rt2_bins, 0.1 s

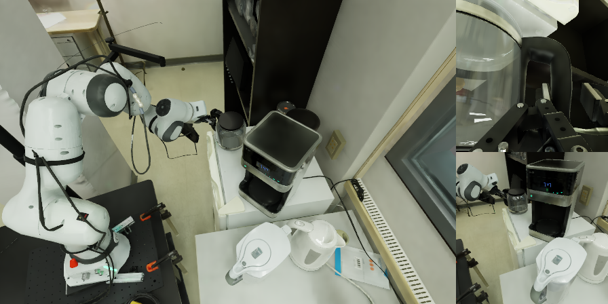R 546 463 97, 62 34 -71, -48 88 0, 38. Camera 325 -369 943, 21 57 -80, 94 -35 0

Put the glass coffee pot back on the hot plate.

0 129 129 128 128 128 128 145
